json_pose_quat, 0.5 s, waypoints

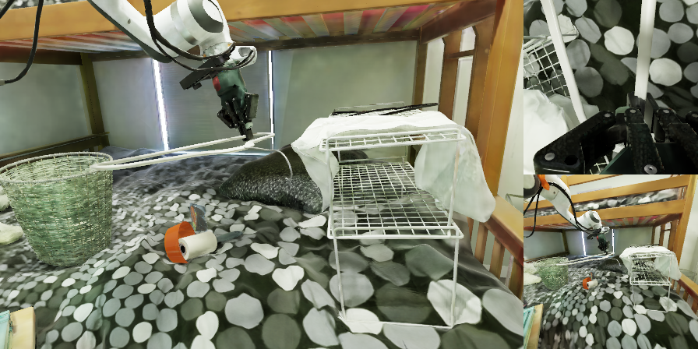R 613 210 355, 9 -38 -92, -31 87 -39, 11. Camera 221 -488 492, 50 82 -29, 84 -54 -5
{"arm": {"position": [0.613, 0.210, 0.355], "rotation": [0.015, -0.164, 0.966, -0.200], "gripper": 0.011}}

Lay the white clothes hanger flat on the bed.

{"arm": {"position": [0.623, 0.221, 0.140], "rotation": [0.011, -0.056, 0.975, -0.214], "gripper": 0.000}}
